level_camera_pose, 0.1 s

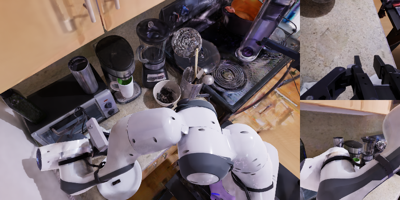R -136 862 231, 63 69 35, 54 -7 -84, 28. Camera 1006, 0 89 46, 100 0 0
R466716308563569535554493416028

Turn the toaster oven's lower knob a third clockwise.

R466714311560563550571487431028
